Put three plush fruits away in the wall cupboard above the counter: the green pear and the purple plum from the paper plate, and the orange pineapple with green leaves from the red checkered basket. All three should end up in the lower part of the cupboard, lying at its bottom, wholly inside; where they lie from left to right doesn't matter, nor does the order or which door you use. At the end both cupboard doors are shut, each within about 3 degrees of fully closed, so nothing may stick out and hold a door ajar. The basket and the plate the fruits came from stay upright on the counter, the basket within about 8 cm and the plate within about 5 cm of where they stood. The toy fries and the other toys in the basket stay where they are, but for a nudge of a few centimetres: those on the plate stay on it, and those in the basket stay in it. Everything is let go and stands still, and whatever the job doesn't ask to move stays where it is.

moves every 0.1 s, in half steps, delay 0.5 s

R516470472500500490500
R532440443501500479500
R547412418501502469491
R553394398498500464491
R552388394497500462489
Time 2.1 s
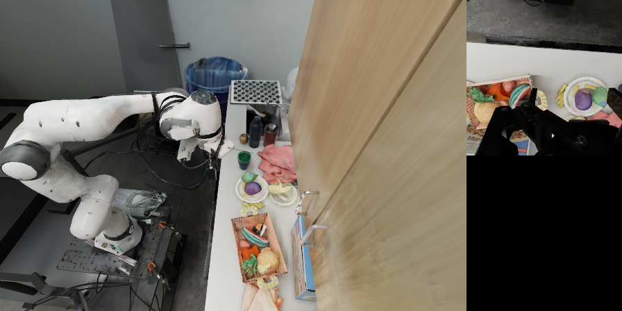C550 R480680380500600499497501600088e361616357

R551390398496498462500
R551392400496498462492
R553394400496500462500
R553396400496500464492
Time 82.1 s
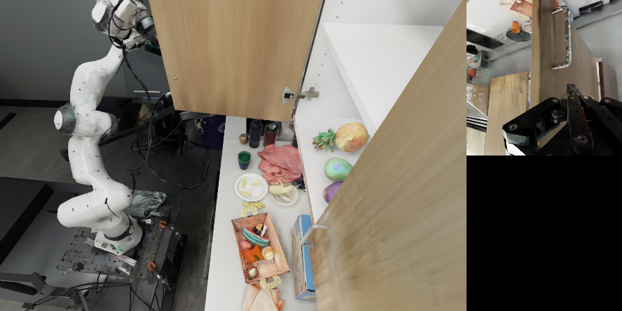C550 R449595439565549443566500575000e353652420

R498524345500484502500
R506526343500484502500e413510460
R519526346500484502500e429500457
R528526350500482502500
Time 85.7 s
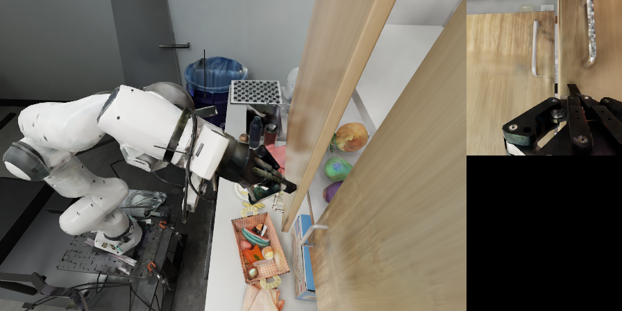C550 R530597309586551489512502599000e375616355

R551504534505490503500
R545504535505492503500
R537506537505492503500
R531508538507492503500
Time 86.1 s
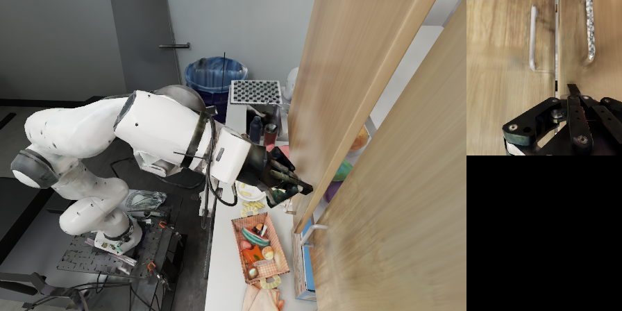C550 R537596308586550491509502600000e381617351

R527508537507494503500
R525508537507494503500
R523508540507494505500
R523508540507494505500
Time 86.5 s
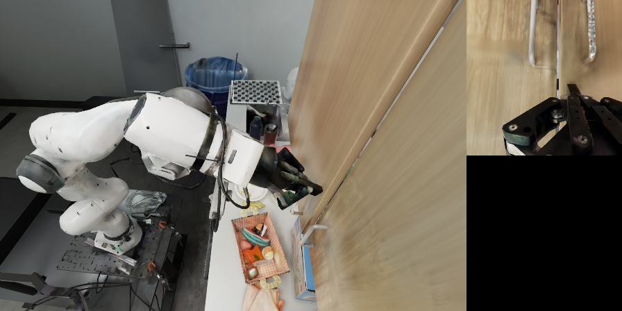C550 R541596307587549492508502600000e385618348

R522508532505494503500
R517506521
R508504508
R508504506
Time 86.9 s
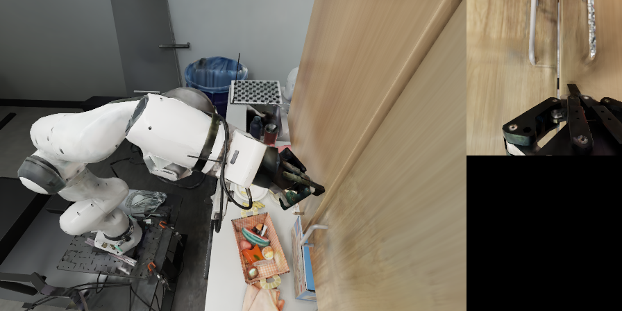C550 R542596307587549493507502600000e386618347

R508504506
R483498508502500500524
R461494511502500500524
R429486512504502499540
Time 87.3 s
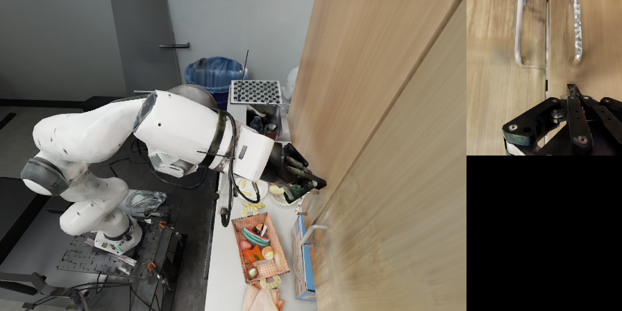C550 R544596311586551496504501600000e387618347

R400482512504502499540
R385486509504502499540
R382492506500502502540
R400502502498500502540
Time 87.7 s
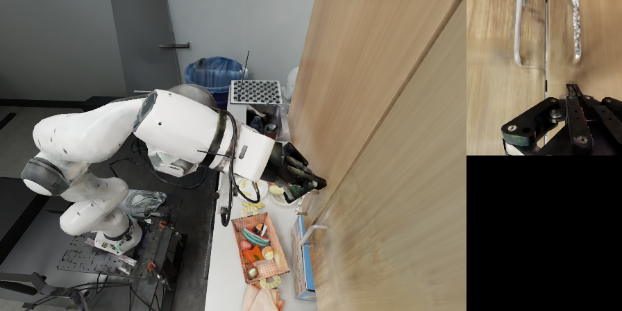C550 R544596311586551496504501600008e387618347

R420510500498500502540
R444516496498500500532
R462518494500498500523
R470518493500498500514
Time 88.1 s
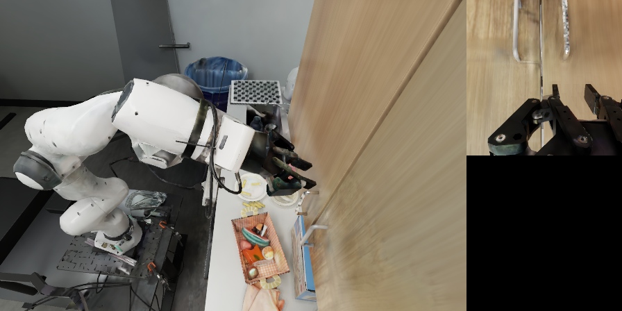C550 R535591313587550497505498600043e381617351

R474514492498498498505
R474512492
R474508494
R476508493
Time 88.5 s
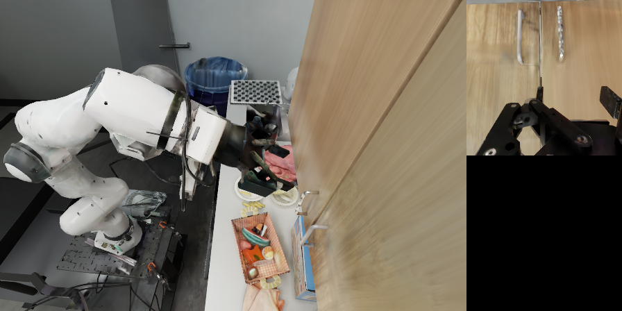C550 R527590315586551496506498600079e374616355

R485508495
R493508497
R500506498
R506502499
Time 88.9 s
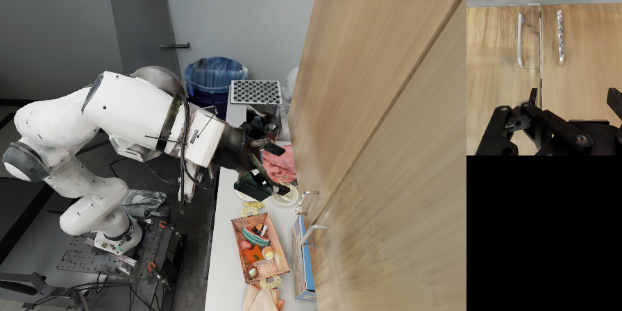C550 R526591314586551497505498600088e373616355

R506498499
R506496499
R506496501
R506496501
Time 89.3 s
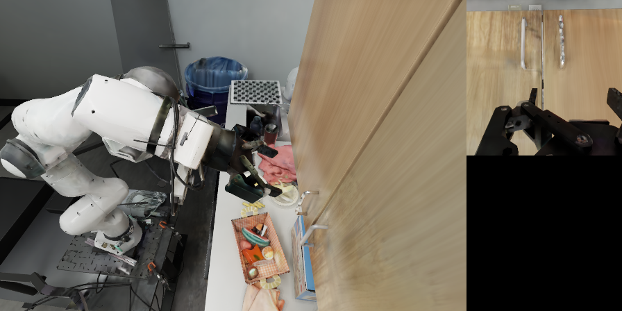C550 R523592314586551497505499600088e370616357

R504496501
R504496501
R504496501
R504496501
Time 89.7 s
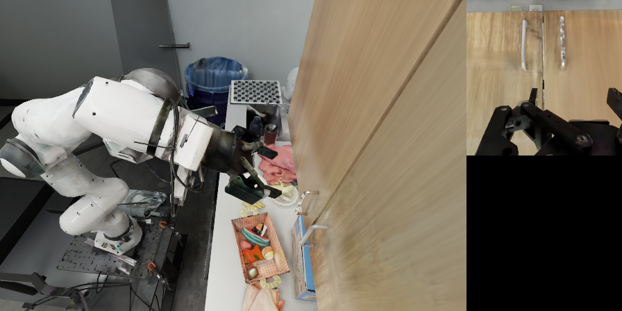C550 R523592314586550496505499600088e370616357

R504496501
R504498501
R504498501
hold
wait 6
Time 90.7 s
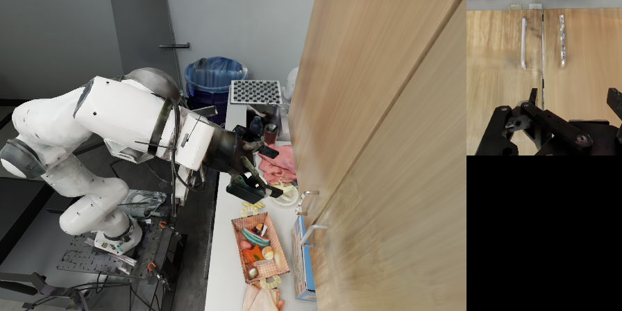C550 R524592314586550496505499600088e371616357

hold
hold
hold
hold
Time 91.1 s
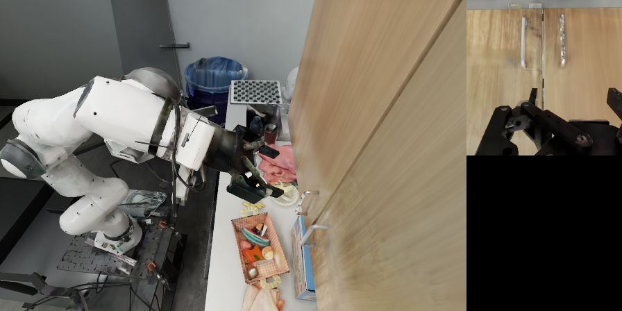C550 R524592314586550497505499600088e371616357

hold
hold
hold
hold
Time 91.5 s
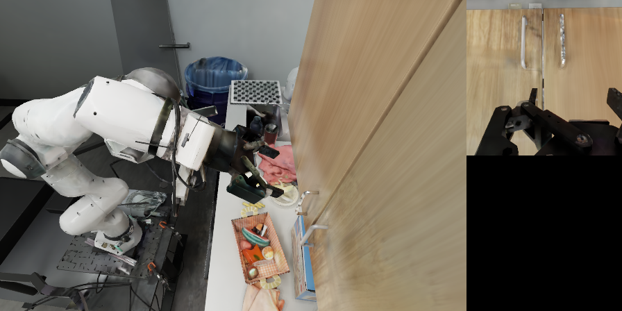C550 R524592314586550497505499600088e371616357

done
